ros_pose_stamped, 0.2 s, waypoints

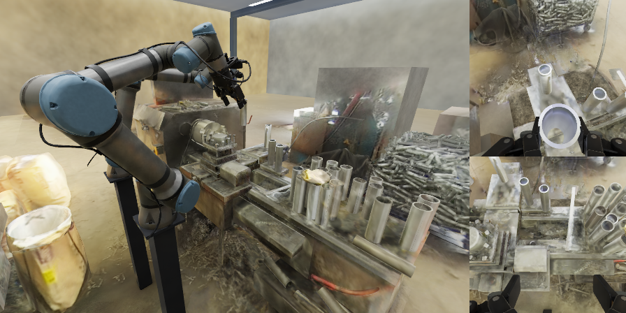R 370 -334 1352, 49 2 -87, 1 -100 -1, 88. L 718 -6 1306, 60 -22 -77, -35 -94 0, 45. Camera -240 -1058 1496, 60 71 -37, 76 -64 0
right_pose: {position: {x: 0.3698, y: -0.3345, z: 1.3517}, orientation: {x: -0.967, y: -0.004, z: -0.256, w: 0.008}}
right_gripper: {position: 0.0876}
left_pose: {position: {x: 0.7181, y: -0.0058, z: 1.3063}, orientation: {x: 0.926, y: -0.168, z: 0.333, w: 0.058}}
left_gripper: {position: 0.0447}

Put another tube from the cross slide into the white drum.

left_pose: {position: {x: 0.6456, y: 0.0594, z: 1.3698}, orientation: {x: 0.926, y: -0.164, z: 0.336, w: 0.057}}
left_gripper: {position: 0.0048}
